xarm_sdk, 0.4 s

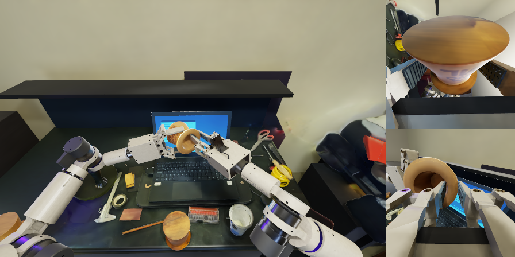R 587 -24 318, 81 56 -15, 58 -80 14, 21. L 590 12 309, 14 -97 21, -3 20 98, 72. Base. Camera 168 -1 676, 79 -2 -61, -2 -100 0
right.set_servo_cartesian([587.1, -23.6, 317.7, 136.4, -78.4, 78.9])
right.set_gripper_position(237)
left.set_servo_cartesian([589.7, 12.5, 308.8, 78.1, 0.0, 8.3])
left.set_gripper_position(815)
base.move(0.0, 0.0, 0.0)

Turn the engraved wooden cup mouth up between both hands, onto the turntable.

right.set_servo_cartesian([587.2, -23.7, 317.8, 136.4, -78.4, 78.9])
right.set_gripper_position(5)
left.set_servo_cartesian([589.6, 12.8, 308.9, 78.0, 0.1, 8.4])
left.set_gripper_position(842)
base.move(-0.1, 0.0, 0.0)
